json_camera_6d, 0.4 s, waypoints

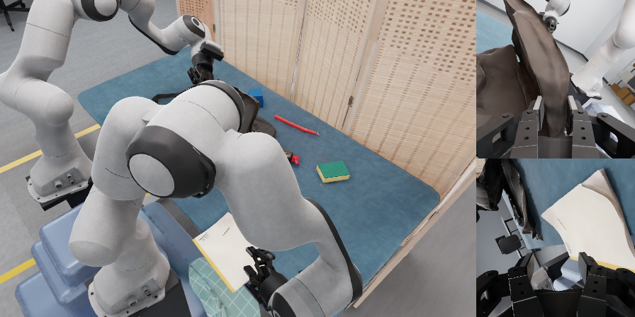R 32 271 894, -46 -31 83, -10 95 30, 50. L -122 -247 1246, 10 87 -48, -79 -22 -57, 25. Camera 942, 0 -68 -73
{"right": {"position": [0.032, 0.271, 0.894], "rotation": [0.884, -0.057, 0.464, -0.096, 0.949, 0.300], "gripper": 0.050}, "left": {"position": [-0.122, -0.247, 1.246], "rotation": [0.603, -0.443, -0.664, -0.791, -0.223, -0.570], "gripper": 0.025}}

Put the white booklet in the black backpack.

{"right": {"position": [0.018, 0.327, 0.852], "rotation": [0.901, -0.322, 0.290, 0.145, 0.856, 0.497], "gripper": 0.050}, "left": {"position": [-0.120, -0.258, 1.240], "rotation": [0.614, -0.446, -0.651, -0.783, -0.237, -0.575], "gripper": 0.000}}
